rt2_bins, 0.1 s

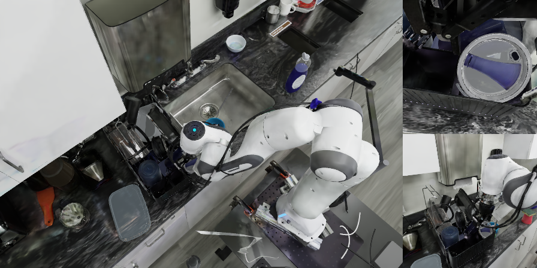R 443 209 185, 15 -3 -99, 5 -100 4, 88. Camera 46 510 1354, 34 -32 -89, -68 -73 0

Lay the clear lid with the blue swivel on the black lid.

0 126 128 126 128 128 128 1
